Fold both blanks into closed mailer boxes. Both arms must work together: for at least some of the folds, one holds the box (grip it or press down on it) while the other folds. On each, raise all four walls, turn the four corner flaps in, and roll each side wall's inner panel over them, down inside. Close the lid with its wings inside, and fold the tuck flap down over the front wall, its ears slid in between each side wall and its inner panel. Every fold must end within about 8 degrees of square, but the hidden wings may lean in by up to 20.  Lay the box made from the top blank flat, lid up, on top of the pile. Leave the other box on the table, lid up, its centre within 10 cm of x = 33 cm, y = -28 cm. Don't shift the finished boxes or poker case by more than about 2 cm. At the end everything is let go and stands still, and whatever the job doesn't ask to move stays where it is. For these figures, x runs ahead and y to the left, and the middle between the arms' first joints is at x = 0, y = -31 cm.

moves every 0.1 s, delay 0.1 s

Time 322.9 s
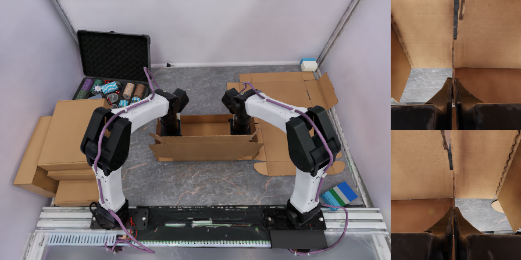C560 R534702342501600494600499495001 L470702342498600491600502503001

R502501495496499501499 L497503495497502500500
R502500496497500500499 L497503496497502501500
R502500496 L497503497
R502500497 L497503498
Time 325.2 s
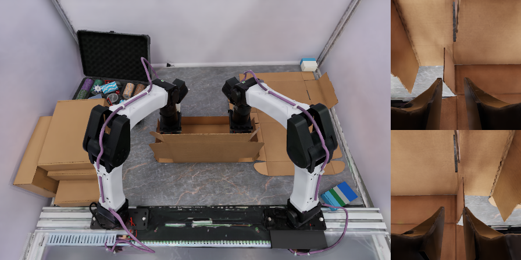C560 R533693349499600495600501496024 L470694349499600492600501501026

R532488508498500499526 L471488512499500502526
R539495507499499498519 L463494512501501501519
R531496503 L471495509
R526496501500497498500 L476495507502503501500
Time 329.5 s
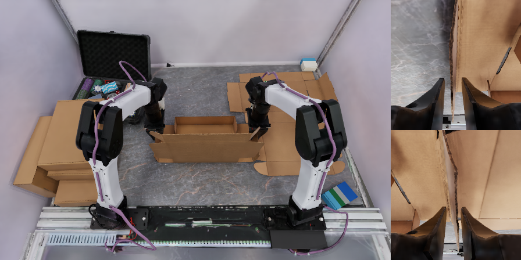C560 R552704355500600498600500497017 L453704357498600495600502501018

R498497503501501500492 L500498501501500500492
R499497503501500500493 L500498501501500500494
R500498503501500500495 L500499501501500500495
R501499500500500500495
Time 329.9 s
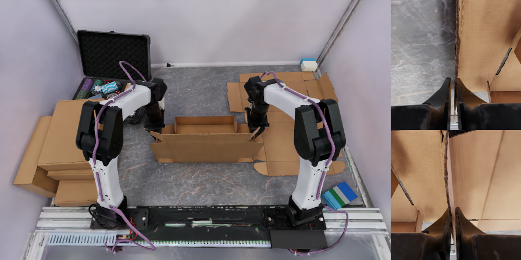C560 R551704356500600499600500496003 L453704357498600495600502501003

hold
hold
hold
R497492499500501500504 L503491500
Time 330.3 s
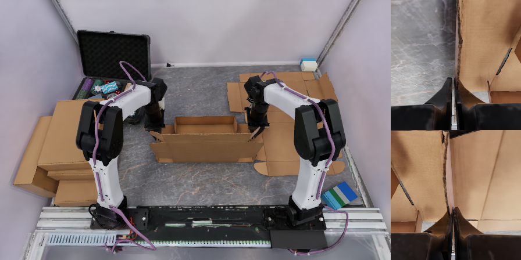C560 R551704356500600499600500497001 L453704357498600496600502501002

R494484499 L506483500
R490476499 L511475500
R486470498 L515467501
R481470498 L521463502
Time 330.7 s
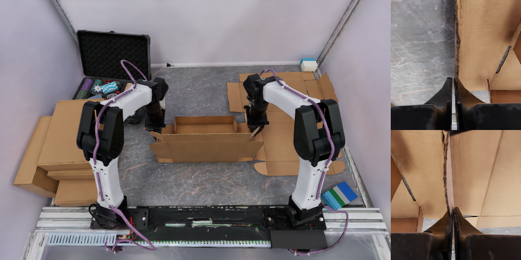C560 R551701357502600499600498497001 L453703357496600496600504500002

R476471497 L526464501500499497500
R473476497 L529469501500498497500
R473482497500502503500 L529476500500498496500
R475488497499502503500 L526484500500498496500
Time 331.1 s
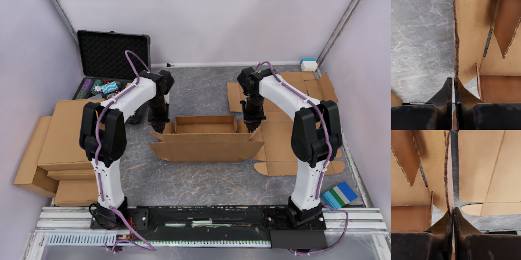C560 R545692357503600500600497498001 L460692357494600496600506499002

R481494498499502503500 L519492501499498497500
R483498499498502503500 L518495501499498497500
R485501499498502502500 L518497502499498497500
R484501499498503503500 L518498503499498497500
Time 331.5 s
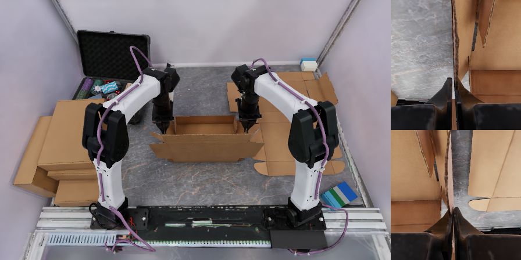C560 R541690357503600500600497498001 L463690357495600497600505499002

R483501498499503503500 L519499503499498497500
R483502498499503503500 L518500502499498497500
R482502499498502503500 L518500502499498497500
R485503499498502502500 L516500502499498497500
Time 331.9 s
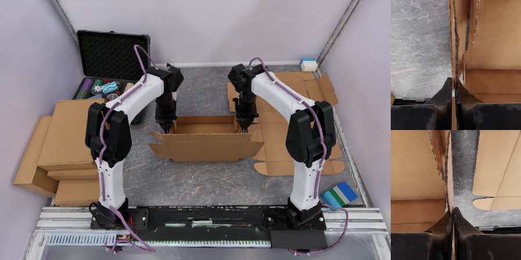C560 R539689357503600501600497498001 L466690357495600497600505499002

R488504498498502502500 L513500503499498497500
R492505498498502502500 L510499502499498497500
R494505498498502502500 L507499502499498497500
R494505498498502502500 L507499502499498497500
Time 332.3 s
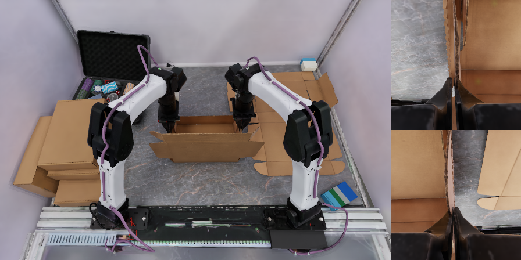C560 R536688357502600500600498498001 L468690357495600498600505499001

R494505498498502502500 L507499502499498497500
R495505498498502502500 L506499502499498498500
R496505498 L504499501
R497505498
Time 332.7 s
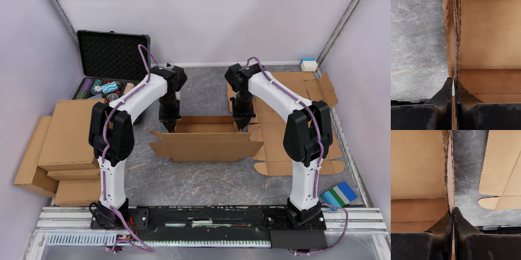C560 R536688357502600500600498497001 L470690358497600497600503499002

R498505498
R499505498
R500505498
R501505498
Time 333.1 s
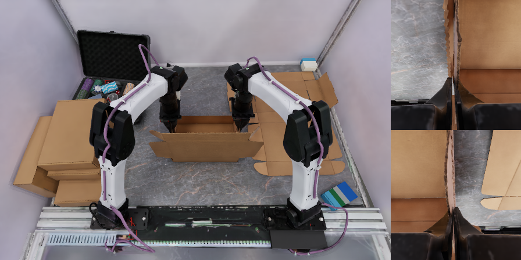C560 R535688357500600500600500497001 L470690358497600497600503500002

R502505498
R502505498
R503505498
R503505498
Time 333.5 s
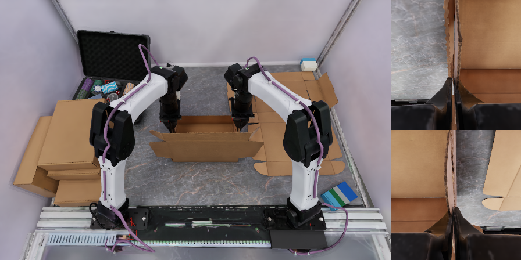C560 R534688357499600500600501497001 L470690358497600497600503500002

R504505498
R504505498
R504505498
R504505498498501498533 L499500500499500500533
R504505498498501498533 L499500500499500500533
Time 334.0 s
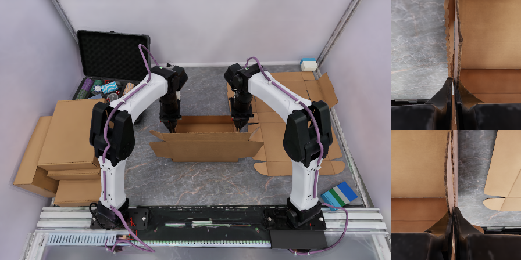C560 R534689357499600500600501496007 L470690358497600497600503502008

R504504498499500498526 L499500500500502500526
R504498498 L499501500500503500500
R504495499 L499501501500503500500
R504495499 L499501501500503500500
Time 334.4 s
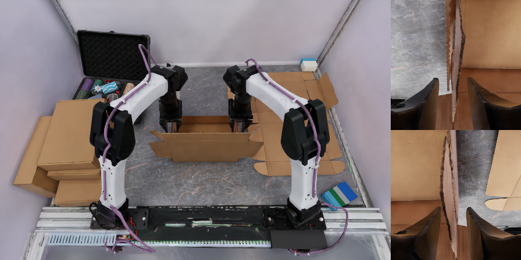C560 R534691357500600497600500494033 L470690357497600496600503503034

R504495499 L499501501500503500500
R505483499505497500532 L497488501504503499531
R507470500509496500532 L495475500508503499531
R507458501513496500523 L493463500512502499523
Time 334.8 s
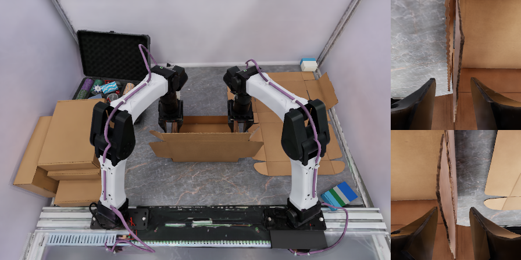C560 R534690356500600498600500495052 L470690357497600496600503502053

R508453501514496499500 L491451500516501498500
R514465500512497498500 L483455499516501499500
R520478499509497498500 L476466499514500500500
R532493500503498498500 L464486498507500501500
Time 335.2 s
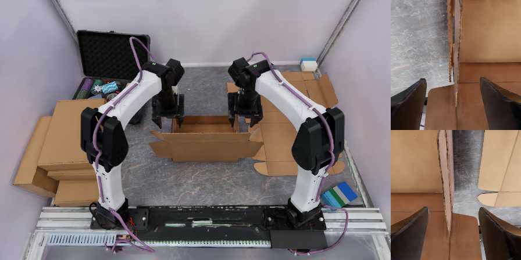C560 R536679356499599511600501497064 L469679358501600507600499501065

R542503501499499498500 L454501500501500502500
R535504505 L462504503
R519518505496499500500 L480515503499501501500
R501528503494497501500 L498525502497503499500
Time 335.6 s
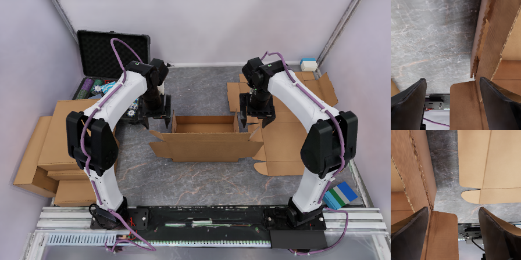C560 R548679355502600509600498496064 L457680357498600504600501504065

R494528503494497501500 L505525501498503499500
R479525503492498501500 L519522502496502499500
R465519503492498502500 L533517502494502499500
R462511503493499502500 L536510502495501499500
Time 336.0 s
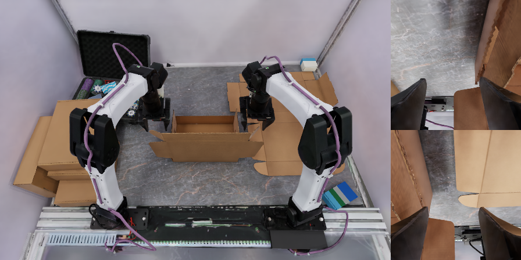C560 R547686356503600504600497498064 L457685357498600500600502502065

R462513503496500502500 L538512502
R467517501497502502500 L532516498
R475526500497503501500 L524522498500497499500
R478533502498503502500 L521529500501497499500
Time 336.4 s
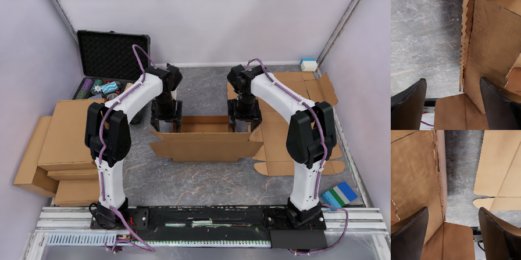C560 R537689356502600500600498501064 L467690357498600496600502498065

R486535503499502502500 L513532502502497499500
R493534502499502502500 L506532501502497499500
R496530503 L502528501502497499500
R498525504 L500522502502498499500
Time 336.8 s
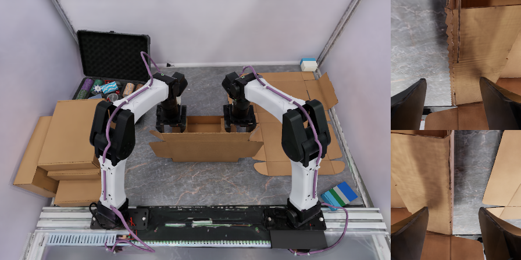C560 R535697355502600499600498501064 L469698357498600496600502499065

R501521504 L498517503502498499500
R503519503 L496515503
R504517503 L495514501
R504514503 L494512501
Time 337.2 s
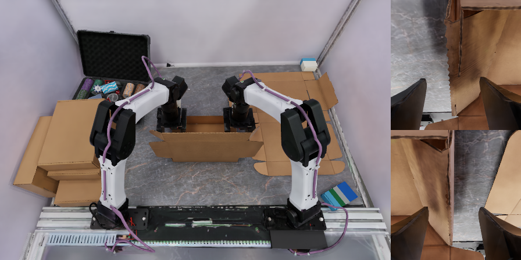C560 R535702355502600500600498500064 L469702357498600497600502499065

R499511503499501501461 L498509501501498500461
R494508502499500501461 L503506501501499500461
R493507502498500501471 L504505500501499500471
R495507502498501501472 L503505500500499500473
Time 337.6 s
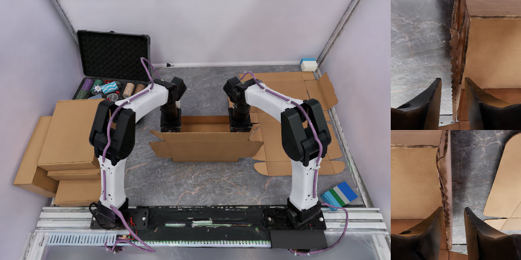C560 R536703356501600501600499499026 L469703357499600497600501500026

R495507502498501501474 L502504501501499500474
R496506502498501500483 L501504501501499500484
R501505501498500498492 L498504501501498502494
R501505501498500498492 L498503501501498502494
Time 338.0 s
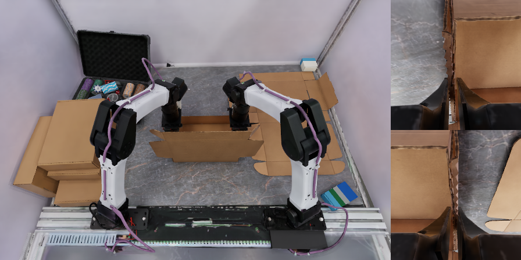C560 R534703356499600501600501499008 L470703357501600497600499499008

R501505501498500498492 L498503501501498502493
R501505501 L498503501
R501505501 L498503501
R501505501 L497503500
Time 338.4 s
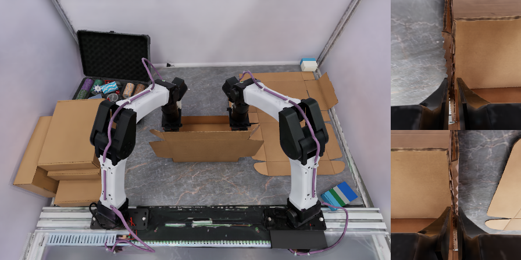C560 R534703356500600499600500499008 L470703357501600497600499499008

R501505501 L497503500
R501505501 L497503500
R501505501 L497503500
R501505501 L497503500
R501505501 L498503500
R501505501 L498503500500499501531
R501505501 L498503500500499501531
R501505501 L498502500500499501528
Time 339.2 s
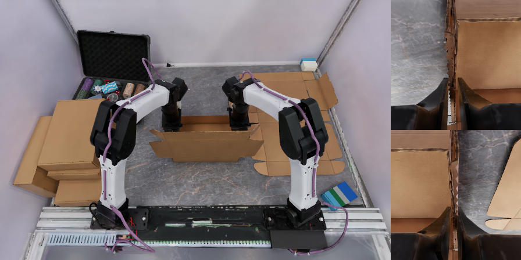C560 R534703356500600499600500499008 L469704357498600497600502502036

R501505501 L502499499
R501505501 L504496500500502497500
R501505501 L504496499499503497500
R501505501 L504496499499503497500
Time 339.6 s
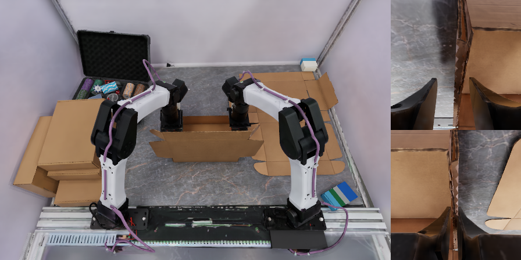C560 R534703356500600499600500499008 L469705357497600497600503503038

R501505501 L503485500500502497500
R501505501 L502473502500502498500
R501505501 L501462502
R501505501 L501453503
R501505501 L499451500
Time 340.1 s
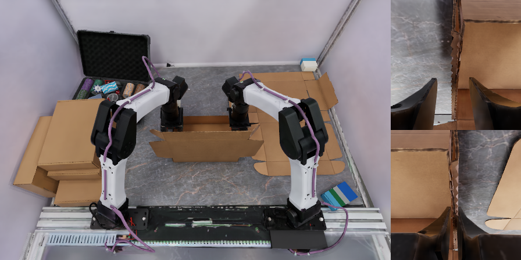C560 R534703356500600499600500499008 L470701358498600498600502502038

R501505501 L497449497
R501505501 L483456490501501495462
R501505501 L469465483503501492462
R501505501 L458473477505501490475
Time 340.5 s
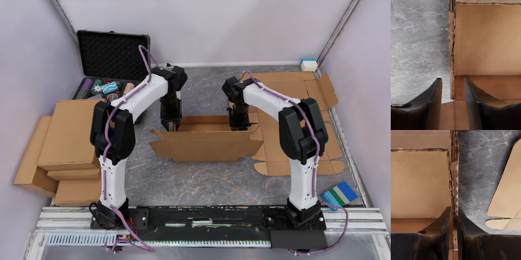C560 R534703356500600499600500499008 L469691359499600498600501502013

R501505501 L457474480508501488500
R501505501 L463477486511503486500
R501505501 L467481489512504485500
R501505501 L479489480513504487500
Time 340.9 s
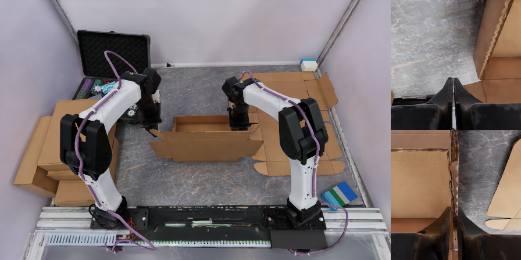C560 R534703356500600499600500499008 L452685350509600502599491506000

R501505501 L491494471516503489500
R501505501 L501497465517503491500
R501505501 L506496465519502490500
R501505502 L507496468520501490500
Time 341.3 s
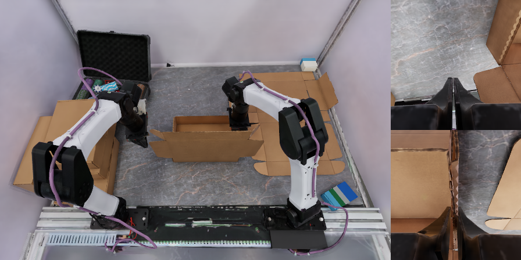C560 R534703356500600499600500499008 L447686339515598510599484506000

R501505501 L507499469518500491500
R501505501 L507499468518498491500
R501505501 L506500468517497491500
R501505501 L506501467516497491500
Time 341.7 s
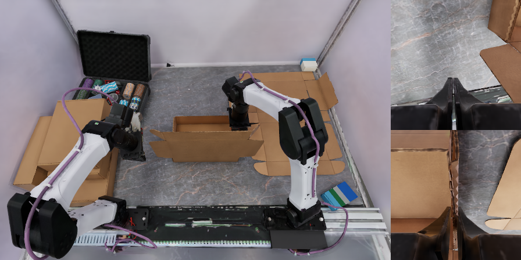C560 R534703356500600499600500499008 L446687326521594526597477503000

R501505501 L519499483512498493500
R501505501 L532498499507499495500
R501505501 L542499511503498497500
R501505501 L543502517502496498500
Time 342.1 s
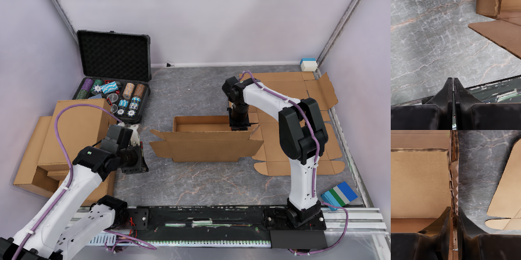C560 R534703356500600499600500499008 L451687318528589535596471498000

R501505501 L529495534504494495500
R501505501 L516487550506493490500
R501505501 L509483553507495488500
R501505501 L511483548506499484500
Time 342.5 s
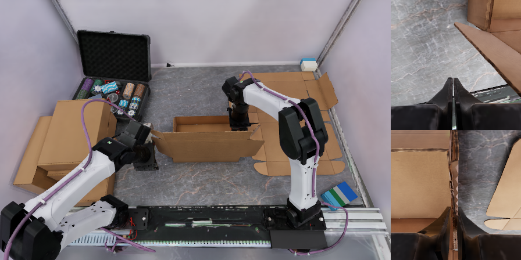C560 R534703356500600499600500500008 L457691323525592531596472504000

R501505501 L517483537506504482500
R501505501 L520483534505506480500
R501505501 L520483535504506479500
R501505501 L523482532505507479500
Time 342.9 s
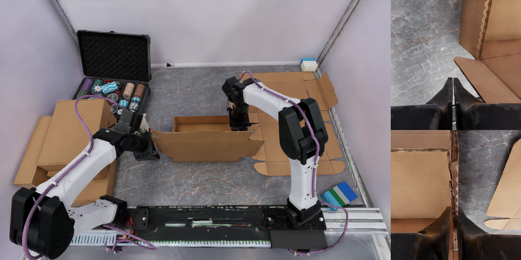C560 R534703356500600499600500500008 L458691332535588530591460509000

R501505501 L525482528505507479500
R501505501 L526482524505507480500
R501505501 L526482523505507480500
R500505501 L530482519506506483500
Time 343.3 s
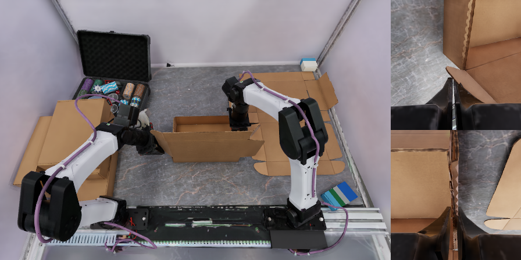C560 R534703356500600499600500500008 L463691337549583527584447509000

R500505501 L534483515506505486500
R500505501 L529482512507504490500
R501505501 L522484510506503492500
R501505501 L514486510504501493500
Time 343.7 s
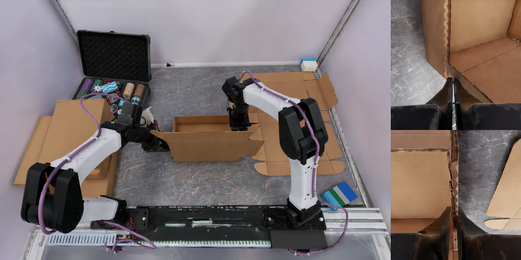C560 R534703356500600499600500500008 L469690339557578526579440505000

R501505501 L510487509504501494500
R501505501 L501484509505500498500
R501505501 L493481509505500502500
R501505501 L486480509506500504500
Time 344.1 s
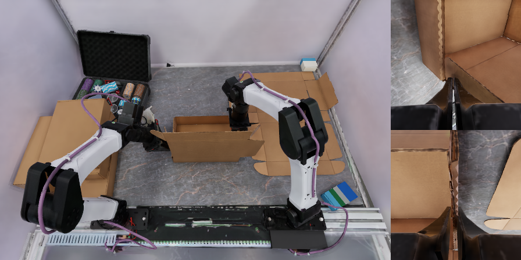C560 R534703356500600499600500500008 L469689339558577527579439506000

R500505501 L487482506505500504500
R500505501 L484486503505500506500
R501505501 L485488501505501506500
R501505501 L485487502505501507500
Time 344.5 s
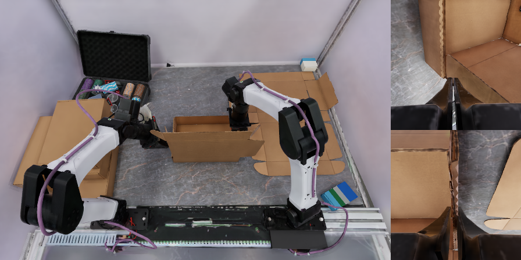C560 R534703356500600499600500500008 L466686340555579528581441506000

R501505501 L485486504506500506500
R501505501 L486487503506500506500
R501505501 L486487503505500506500
R501505501 L486487503505500506500
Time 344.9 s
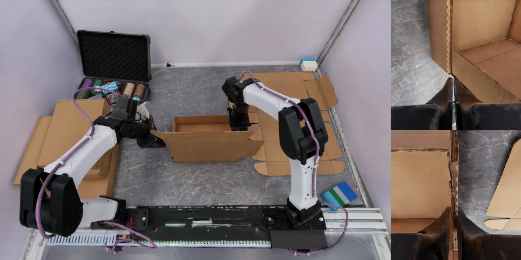C560 R534703356500600499600500500008 L464685341552580529583444505000

R500505501 L488488504505501505500
R500505501 L491489503505501504500
R501505501 L493490503505501503500
R501505501 L495490503505501502500
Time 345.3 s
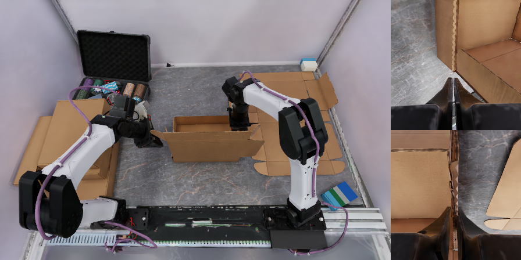C560 R534703356500600499600500500008 L461684341550582529584447505000

R501505501 L496490504505501502500
R500505501 L496490504505501501500
R501505501 L496491504504500501500
R501505501 L497494503503500501500
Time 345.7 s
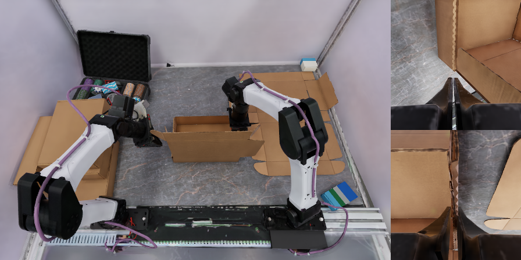C560 R534703356500600499600500500008 L461682341549581532585447503000

R501505501 L499498501
R501505501
R500505501
R501505501
